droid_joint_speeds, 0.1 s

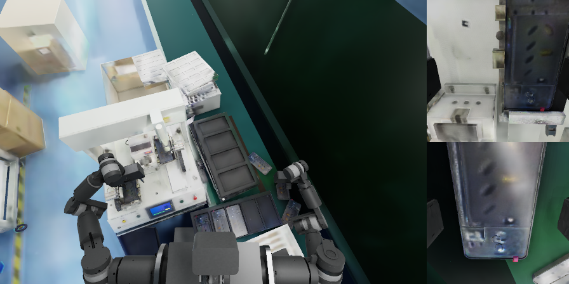R joints 139 -74 56 76 37 -110 28, 426 -425 42, 2 0 -100, 0 100 0, 86. L joints -141 -55 130 -114 -70 121 101, 369 405 224, -2 -3 -100, -34 94 -2, 86. Camera 60 12 1284, 46 -1 -89, 0 -100 1

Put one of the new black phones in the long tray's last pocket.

[0.09, 0.49, -0.83, -0.01, 0.76, 0.58, 0.35, 0.00, 0.00, 0.00, 0.00, 0.00, 0.00, 0.00, 0.00, 0.00]
